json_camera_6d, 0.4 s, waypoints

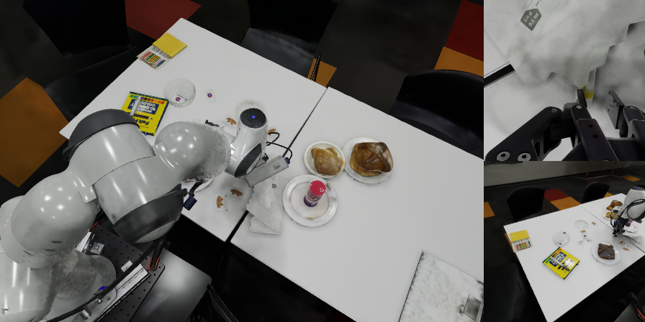R 23 46 1152, -2 46 89, -88 41 -23, 28. Camera 1072, 1 -45 -89
{"arm": {"position": [0.023, 0.046, 1.152], "rotation": [0.466, 0.790, -0.398, -0.884, 0.406, -0.230], "gripper": 0.028}}

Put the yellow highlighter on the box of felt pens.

{"arm": {"position": [0.025, 0.046, 1.160], "rotation": [0.451, 0.797, -0.402, -0.893, 0.398, -0.211], "gripper": 0.028}}
